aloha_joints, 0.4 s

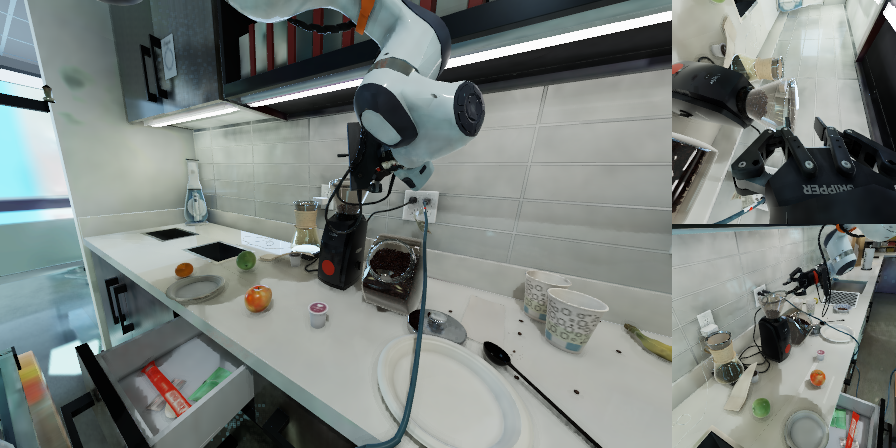R joints 0 21 -38 -108 92 94 -35, 664 -157 368, 65 73 -23, 14 19 97, 44. Camera 91 -410 355, 85 48 -21, 50 -86 4
[-0.006, 0.368, -0.671, -1.886, 1.610, 1.645, -0.614, 0.49]

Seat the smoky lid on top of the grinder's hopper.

[0.081, 0.328, -0.709, -1.881, 1.425, 1.810, -0.507, 0.53]
